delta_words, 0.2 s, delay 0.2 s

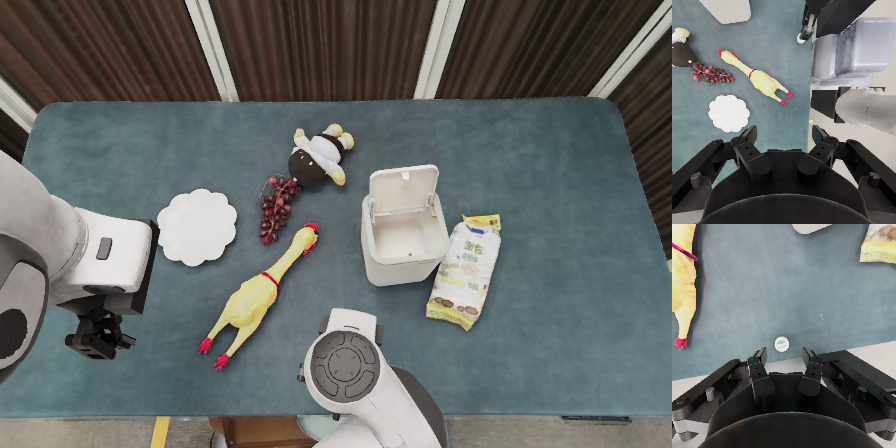R 4 767 40, 0 100 0, 98 0 -19, 56. L -263 543 123, 2 100 -5, -2 -5 -100, 85. Camera 843, -1 92 40, 100 1 0

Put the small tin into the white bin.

R left 1 down 9 near 1 cw 2 open 1
